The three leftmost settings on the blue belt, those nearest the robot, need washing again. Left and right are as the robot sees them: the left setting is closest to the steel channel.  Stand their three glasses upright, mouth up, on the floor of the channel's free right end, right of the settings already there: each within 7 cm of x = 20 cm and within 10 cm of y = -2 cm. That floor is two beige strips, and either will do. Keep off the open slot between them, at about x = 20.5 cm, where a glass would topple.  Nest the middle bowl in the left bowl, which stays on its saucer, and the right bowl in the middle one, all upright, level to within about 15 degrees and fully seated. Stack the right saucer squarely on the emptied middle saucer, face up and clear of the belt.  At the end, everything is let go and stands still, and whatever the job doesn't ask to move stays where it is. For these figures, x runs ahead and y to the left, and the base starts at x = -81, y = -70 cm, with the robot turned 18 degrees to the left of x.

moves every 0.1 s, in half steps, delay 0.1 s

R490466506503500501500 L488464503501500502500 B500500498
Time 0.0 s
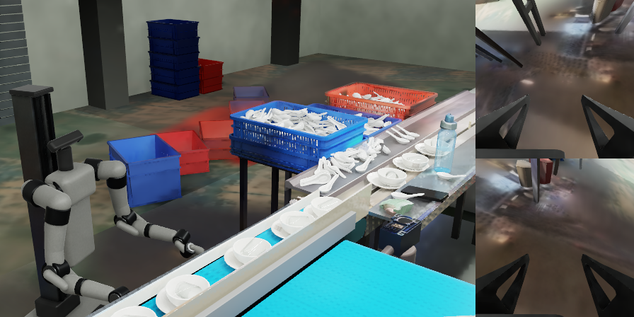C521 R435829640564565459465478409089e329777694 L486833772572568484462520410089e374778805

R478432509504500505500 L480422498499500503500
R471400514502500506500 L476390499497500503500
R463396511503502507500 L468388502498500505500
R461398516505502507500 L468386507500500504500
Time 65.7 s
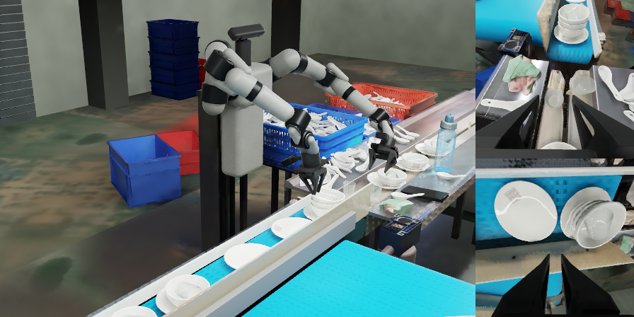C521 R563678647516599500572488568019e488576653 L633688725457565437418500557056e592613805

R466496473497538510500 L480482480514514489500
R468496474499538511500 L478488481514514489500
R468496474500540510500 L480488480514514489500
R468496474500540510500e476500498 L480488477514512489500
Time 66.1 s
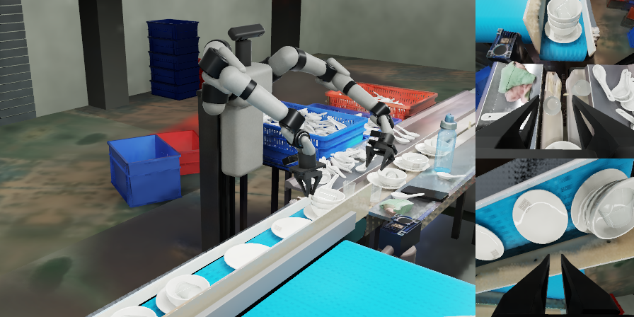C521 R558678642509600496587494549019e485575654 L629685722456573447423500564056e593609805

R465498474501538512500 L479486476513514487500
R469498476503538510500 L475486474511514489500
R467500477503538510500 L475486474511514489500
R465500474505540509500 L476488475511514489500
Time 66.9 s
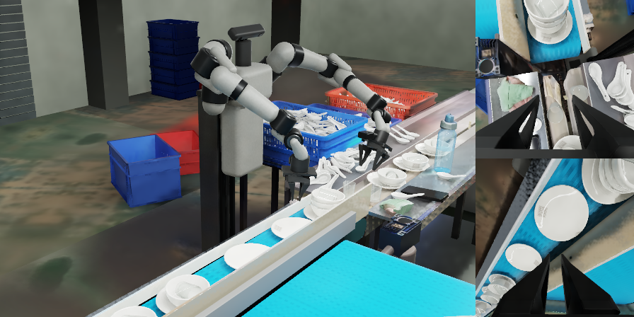C521 R545677631492600501599508494019e479575654 L619681713461587469438500578056e594604800

R465498471506540508500 L476486475512514486500e505500486
R464500470506540508500 L478488474512514486500e506502485
R465500471509540508500 L476486473507514487500
R468502472509540508500 L478488474507514487505
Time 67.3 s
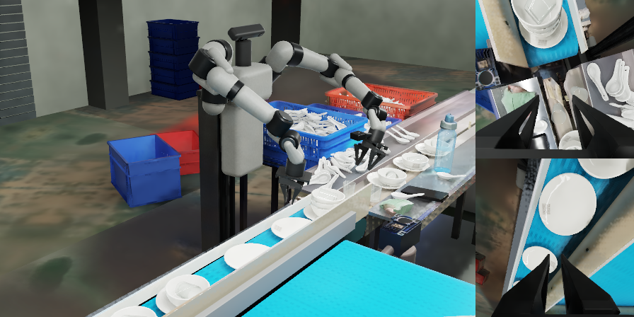C521 R540677627488599508595514471019e478576653 L615679708466592479445499584056e595604798

R465502471509542508500 L476488475509514485505
R465504474509540505500 L475490474508516484500
R465506471511540504500 L475490474508516484500
R464508472511540504500 L478492474506514485500
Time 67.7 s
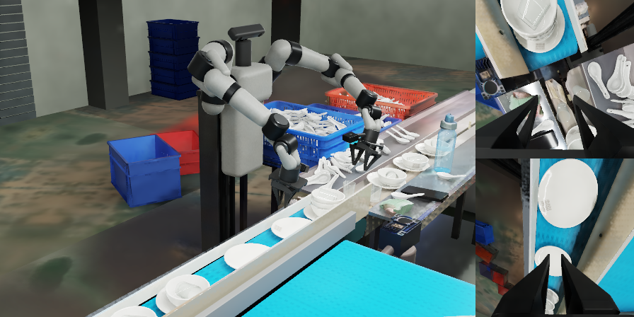C521 R534677621487597519581521445019e477578652 L610678703475596488456500590060e596603793

R464510472511540504500 L476492473506514485500
R465512474511540504500 L476492475506514485500
R465512471512540503500 L475492474506514485500
R465514474512540503500e487522490 L476492473505514484500
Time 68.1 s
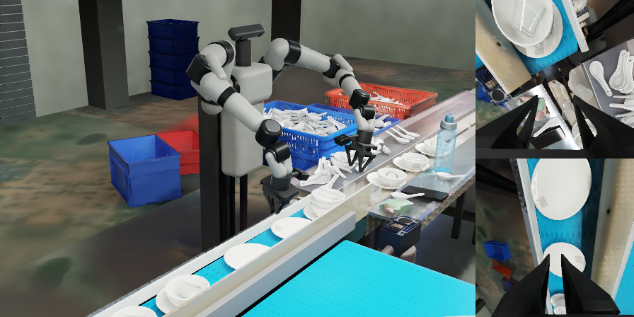C521 R528679615492595529562528427019e476581651 L606677698484599494465500594060e597603788

R464516472511542501500e487522490 L475494474505516484500
R459518476513540500500 L475494474505516484500
R458520475514540502500 L478496474505514484500
R464514472513540500500 L476496473505514484500
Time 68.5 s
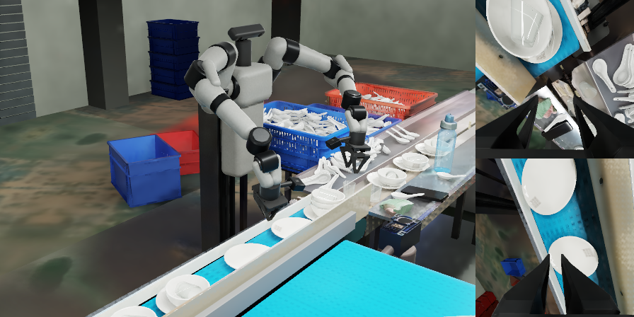C521 R522682609501592538540535415019e474584649 L601677694495600499475499597060e598603783

R466514473512540499500 L475496474502514483500
R463516475510540497500 L475496474502514483500
R462516474510540497500 L476496475502514483500
R462516471510540497500 L476496473502514483500
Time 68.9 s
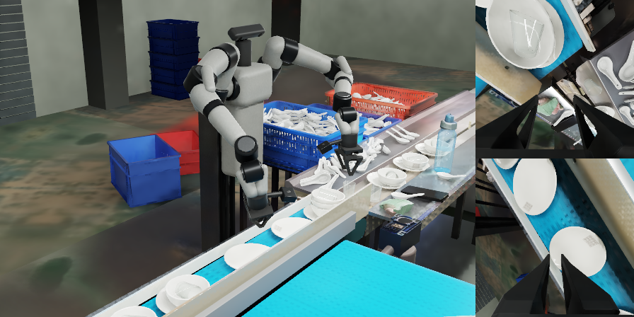C521 R517685604515589543517541410019e474588648 L597677689506600502485499599060e598602777

R462516471512540496500 L476496473502514483500e497478460
R462516474511540494500 L476498473501516482500e494474459
R462518474511540494500 L481494469498514481500
R461518472508540494500 L483492468497514482500
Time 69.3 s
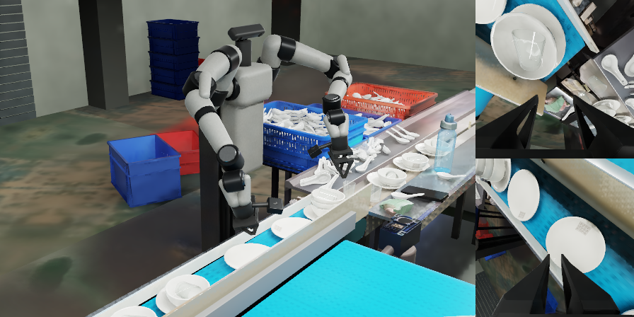C521 R511687598531585543494547412019e473593647 L591677684517598502496499600060e597600769

R461518472508540494500 L480496470499514483500
R461516472508540494500 L479498473499514483500
R461516469507540492500 L478498474499514483500
R462518471505540491500 L479498476498514481500e488476461
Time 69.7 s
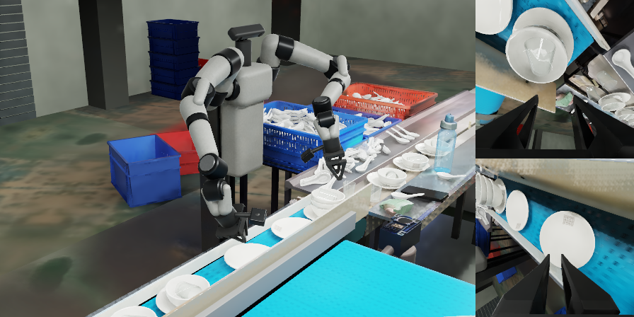C521 R506690592548580537475553419019e472597646 L587677679528596498506500600060e596599763

R460518470504540492500 L480498475497514482500e485472458
R468514482502526499500 L489492479496508488500
R473510481502522499500 L491492479495506491500
R479508479501524494500 L492498483497508490500
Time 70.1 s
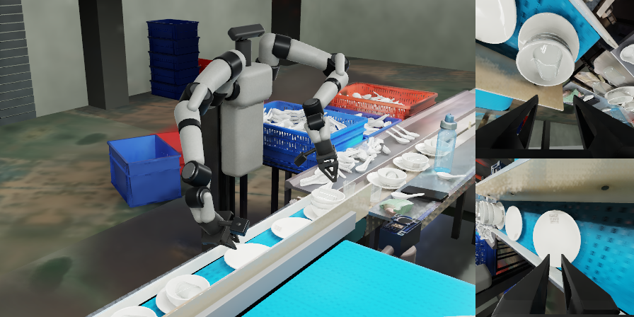C521 R501692588557576530463557427019e470600645 L584676675535594496513500599060e594596757

R474512480502524496500e484514499 L489500486499508488500
R480512490502516499500 L493496488498506491500
R480508493500512500500 L497496490498504494500
R482508493500512500500 L498500494498504494500
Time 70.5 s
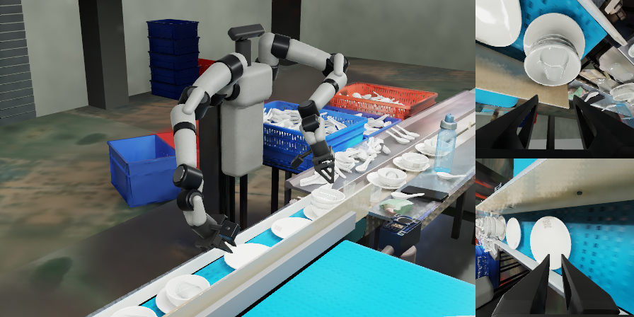C521 R498693584565573521455559433019e468603645 L582676672540591492518500598060e593595754

R484508492500514500500 L495500494500504493500e491482485
R484508489500514500500 L494498492498504494500e489480483
R480506487499514498500 L496494488496504495500
R483504488499512498500 L497496492
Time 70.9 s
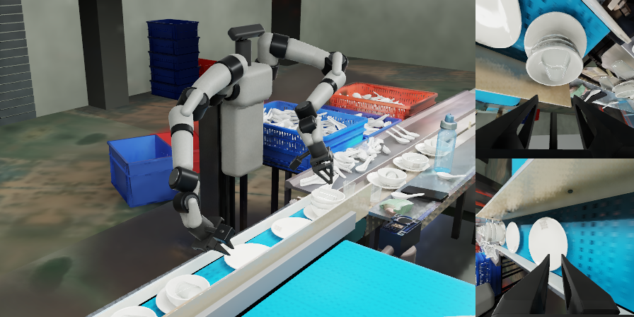C521 R496695583568572516451561437019e468604645 L580676671543590491521500598060e592594752

R485504494500506500500
R491500495
R496500498 L504498499
L504498499
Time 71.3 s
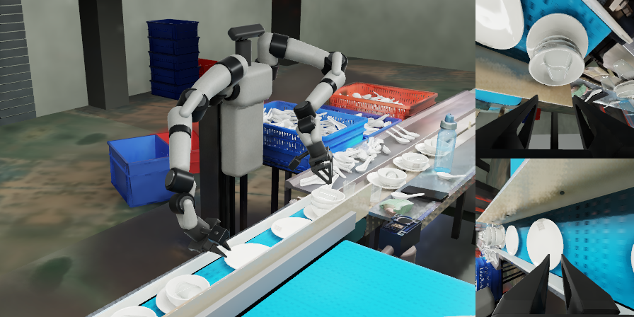C521 R495695582568571514449561439019e467604645 L580676671543590491521500598060e592594751

hold
hold
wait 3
R504516499500502493500 L497520502500504497500
R510532497498502484500 L494542505500508497500
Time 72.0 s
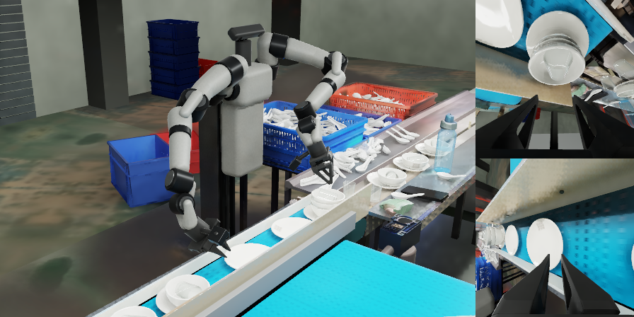C521 R494695582569571514449561439019e468606645 L581677671544589490521500598060e592594751

R517550502499502478500 L492560506500508500500
R530560510502500476500 L491564502
R534548512502500486500 L492558503
R532536516 L490550500
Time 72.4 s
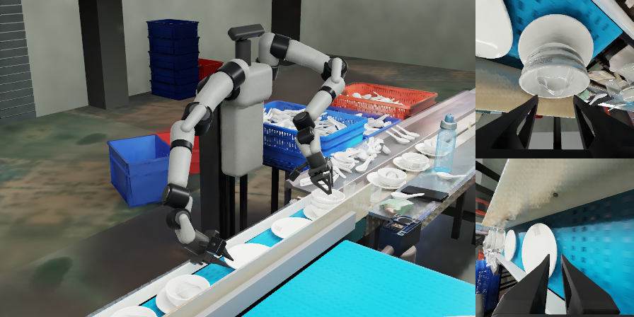C521 R498704581578562511457566439019e471615645 L581688672545588489525500597060e591599749

R526516508 L493534498
R520508500 L494524499
R512502499499498498481 L496512498501502502495
R508498497499500498481 L497504500501502502495
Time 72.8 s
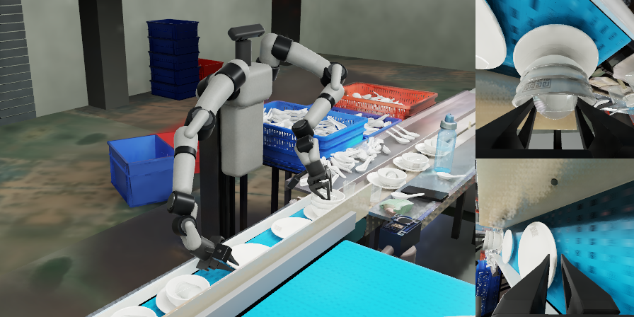C521 R502708583578561512458567439008e473618645 L580694672545589489525500597059e591603747

R502498499500500500493 L496502501500502500495
R500500500500500500494 L494500499500502500495
R500500500500500500494 L496502501501502502495
L494500499501502502495
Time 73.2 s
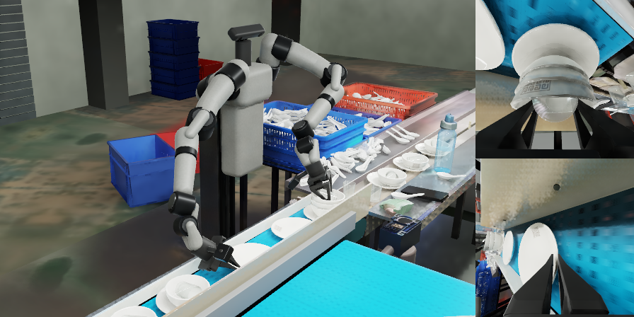C521 R502707582579560512458567439007e473619645 L580694672545589488525500597051e591603747

L496500501501500502495
L498500501500500500495
L498500501500500500495
L498500501500500500509
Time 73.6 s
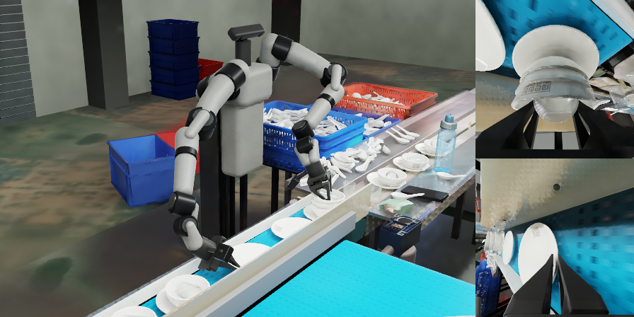C521 R502707582579560512458567439007e473618645 L580694672545589488526500597049e591603747

R501486502 L500488500
R502474503 L500478500
R505452506 L500460500
R504432502 L503448500
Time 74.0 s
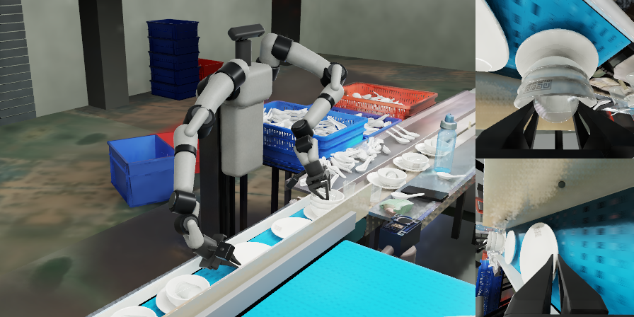C521 R503705585578561514458568440006e470613645 L578692672544589488527500596049e591601748

R505406496 L510432500
R505392496 L510422500
R504424495 L510446500
R501460492 L510476500
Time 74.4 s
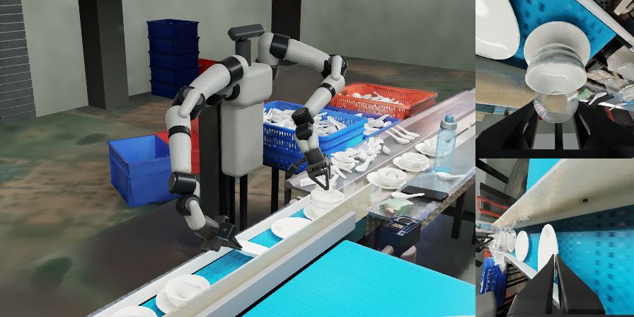C521 R504692586578561513458567439004e465603646 L578681671544589487527501596049e592596750

R502488496 L505496504
R504494499 L504498505
R506494501 L504498505
R506494501 L504498505
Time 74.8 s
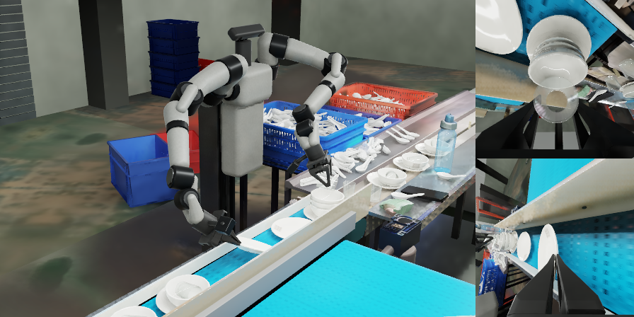C521 R503689585578561512458566438004e463600647 L579679671545589487526501596049e592594750

R503496500 L502500503
hold
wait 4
R510498510502498499497 L511498521503490513500
R519500521503498498497 L526498543507482525500
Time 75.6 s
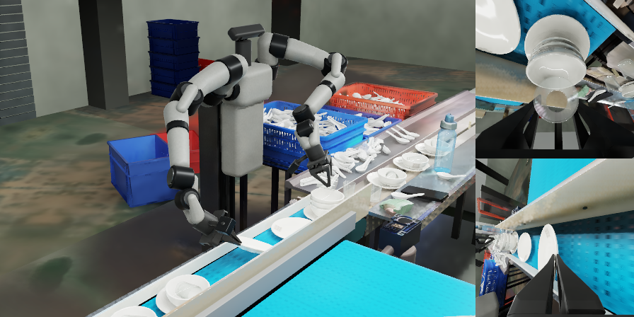C521 R504689585579560513458567439004e463600647 L579680673542590490525499597049e592594754

R529502531505498496497 L540494552503476530500
R526500530505498496497 L540498555502476532500
R526494528505498496497 L535502559501476534500
R529494528505496496497 L538500556500474533500
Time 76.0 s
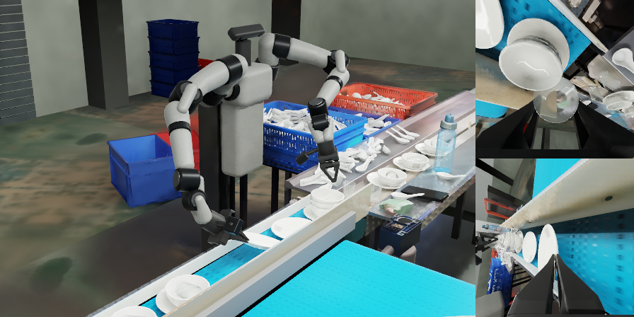C521 R509690592580558517461571442004e462599647 L585680683525597498511499599049e595594764

R530496530504496495497 L540498558499474531500
R529498531505498494497 L538498556497476532500
R527500532506498495497 L538498556497476532500
R528498529505498496497 L540500555496474534500
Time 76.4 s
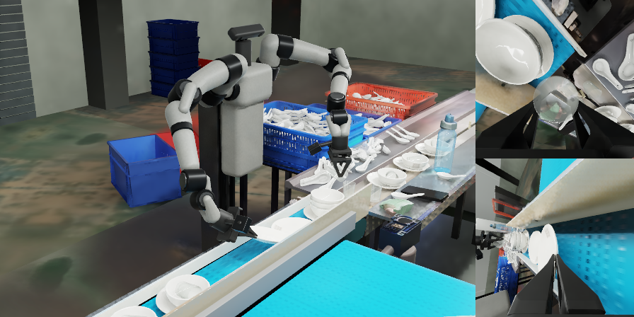C521 R516691600582553522465576445004e462598648 L592679696498600501493499600049e596594780

R532498531505496496497 L541504557494474532500
R532498531504496495497 L542508558493472530500
R532498531504498495497 L540512558492474532500
R533500533505498494497 L541512557490474530500
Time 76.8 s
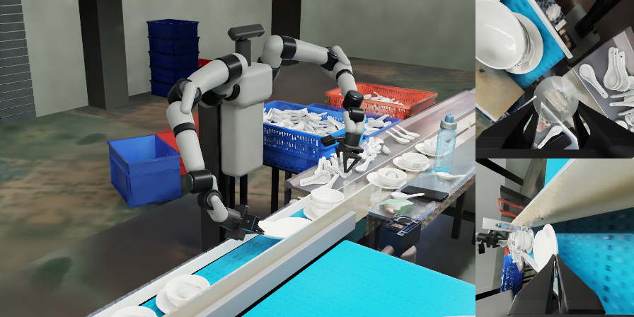C521 R521691606583550525468579447004e462598648 L598681706478597496479499598049e595595790

R532498531505498494497 L541516557489474529500
R532500531504498495497 L540518555489474529500
R532500536505496496497 L540520555488474530500
R532498531506496495497 L539520553486474528500
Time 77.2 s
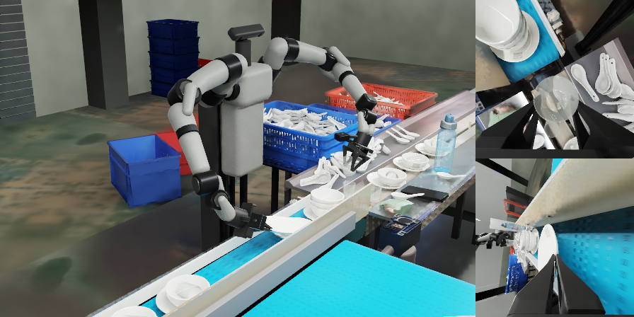C521 R527691612584546528471582451004e462598648 L605684717459590484463499593049e593597798

R534498532505498494497 L537522555485474527500
R538502536505498494497 L537522555485476527500
R535506539506496495497 L537524555485476527500
R532508536506496495497 L536524556485476527500
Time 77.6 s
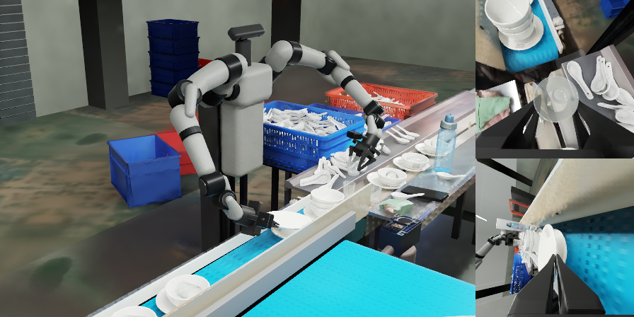C521 R534692619585542532475585454004e462599648 L613688729445576465447500585049e592602803

R531514534506498495497 L529534551486478524500
R530520535506498495497 L527546545486480521500
R524530532505498496497 L516558531488486514500
R520534525e504532495 L505560514492492509500
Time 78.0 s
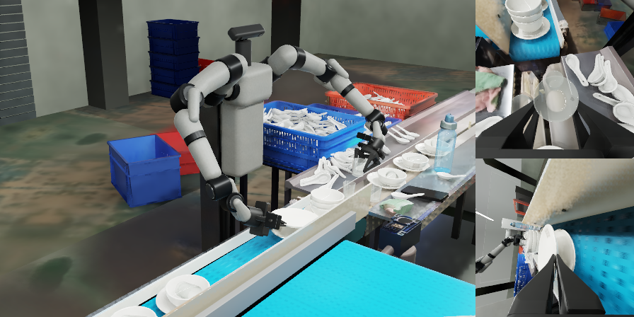C521 R540695625586538534479588457004e464602647 L620696740442565451435499576049e592611804

R509526515e500526497 L498540501495498506500
R502520509 L499530496e498540494
R497516502 L501530494e498536494
R497516500 L500532497
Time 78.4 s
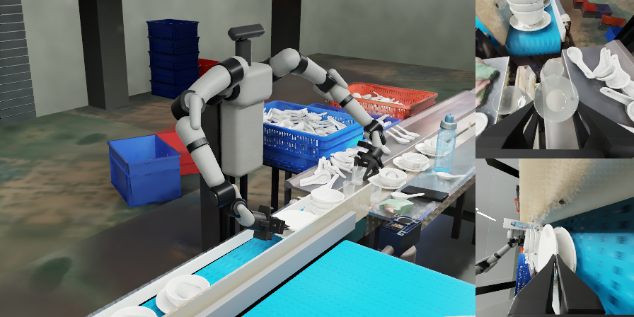C521 R541699628586537535479588458004e464606647 L621703739441562448434501575049e592620802

R499514498499498498497 L493534500
R502508499 L498522497
R503504498 L502512496
R502504499 L502510496
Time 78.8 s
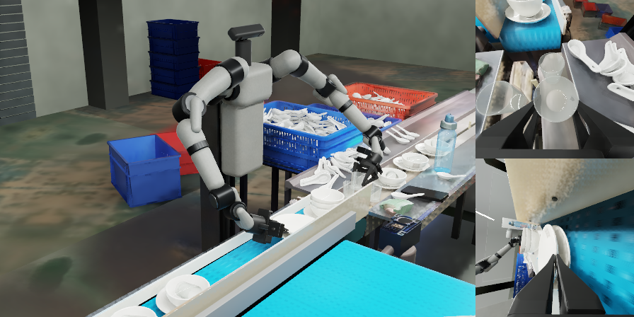C521 R541701628586537535479588458004e465608647 L619708740440561449434499575049e592624800

R502504499 L503512498
R502504499 L499516498
R502504499 L498516497
L500510497
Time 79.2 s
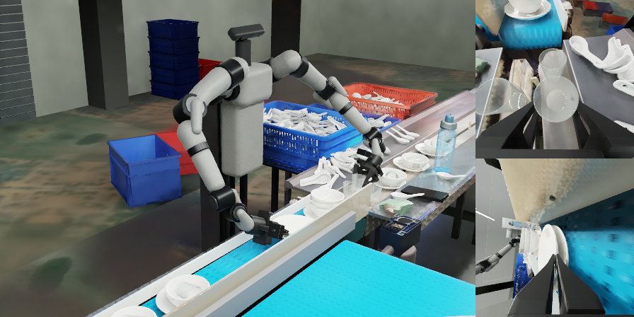C521 R541702627586537535479588458004e465609647 L619711740440562449434499575049e592626799

L500504497
hold
hold
L503498498
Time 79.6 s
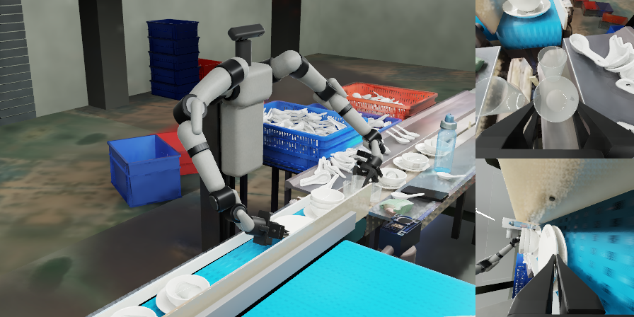C521 R541703627586537535479588458004e466609646 L619712740440561449434499576049e592627799

hold
hold
hold
hold
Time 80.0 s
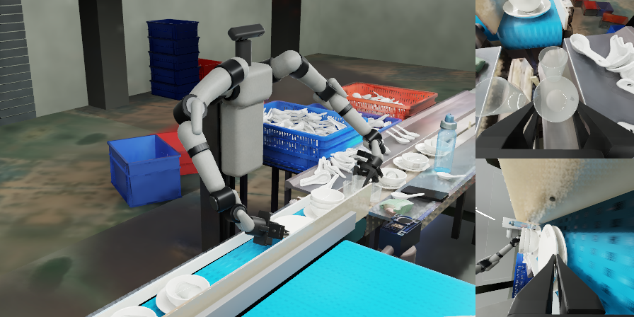C521 R541703627586536535480588458004e466609646 L619712740440561449434500576049e592627798

R500500500500500500514 L500498500500500500514
R500500500500500500509 L500498500500500500513
R500498500500500500507 L500498500500500500509
hold
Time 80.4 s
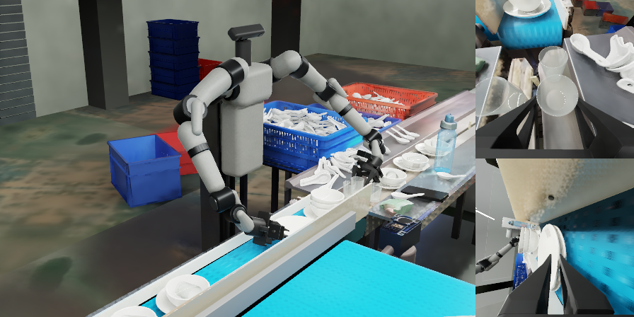C521 R541703627586537535480588458013e466610646 L620712740440561449434500576061e592627798

R502496499
hold
R495496491 L501488502
R489496483 L505476504
R480494470 L508458507
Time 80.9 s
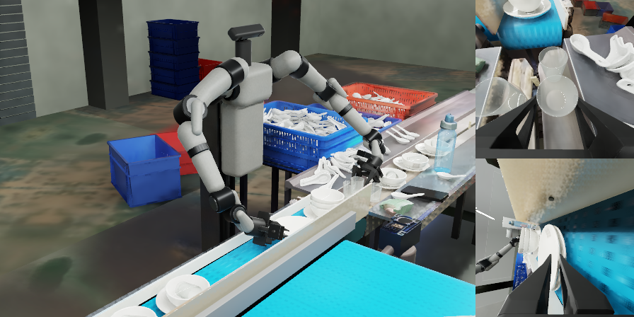C521 R541703626586536535480588457013e466610646 L619711739440561448435500576061e592626799

R476492465 L513446513
R476462465 L519428515
R478432471 L522418519
R482410471 L522414519
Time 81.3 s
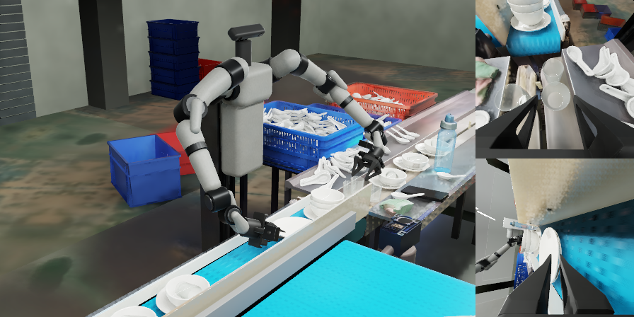C521 R537697620586536536480589458013e465606647 L621698741440561448435500576061e592617803

R480406467 L521416517
R488442484 L511452511
R498478497 L506482508
R498500504 L501500504
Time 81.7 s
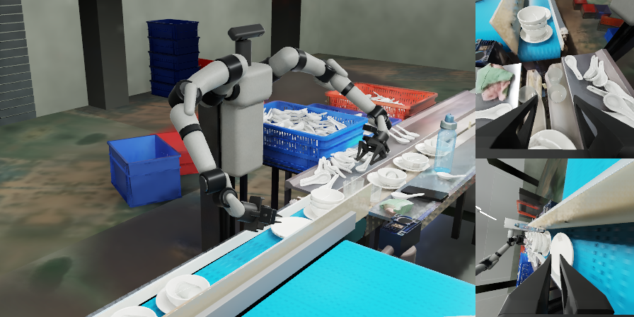C521 R534684614586537534480587456013e462599648 L625687743441562448435501576061e592609806

R502502509 L497502502
R499502508
R498502507
R499500506
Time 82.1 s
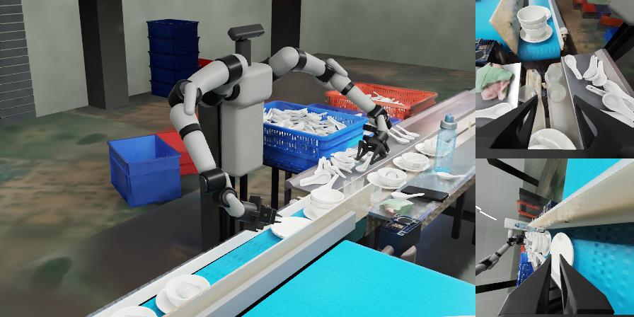C521 R534684614586537534480588456013e462598648 L625687743441562448435501576061e591609806

hold
hold
hold
hold
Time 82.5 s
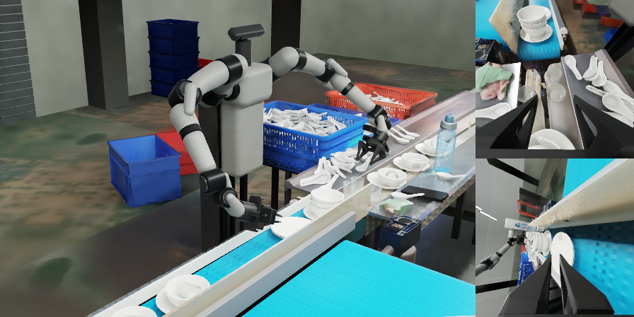C521 R534685615586537535480588457013e462599648 L624687744441562448434500575061e591609806

hold
hold
hold
hold
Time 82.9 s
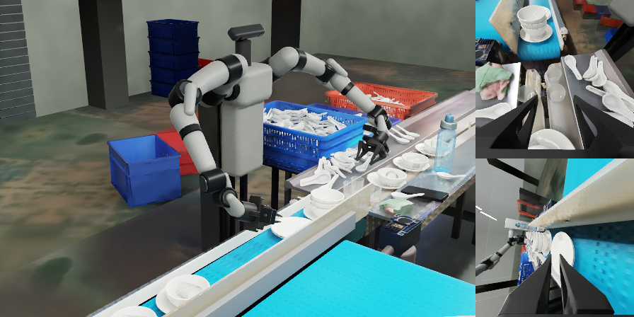C521 R534685615586537535480588457013e462599648 L624687744441562448434500575061e591609806

hold
hold
hold
hold
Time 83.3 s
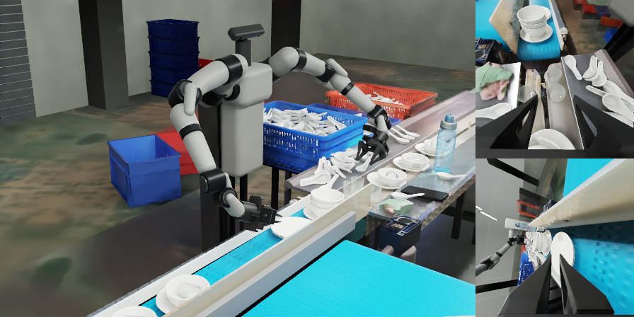C521 R534685615586537535480588457013e462599648 L624687744441562448434500575061e591609806

hold
hold
hold
hold
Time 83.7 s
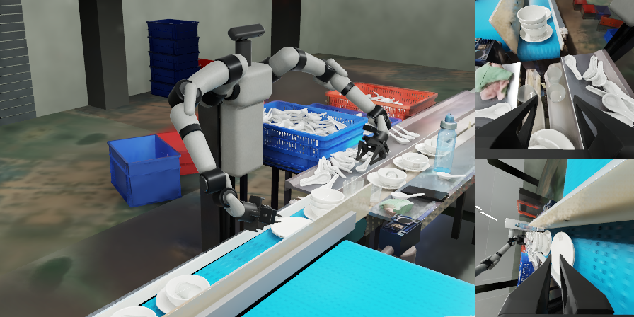C521 R534685615586537535480588457013e462599648 L624687744441562448434500575061e591609806

done
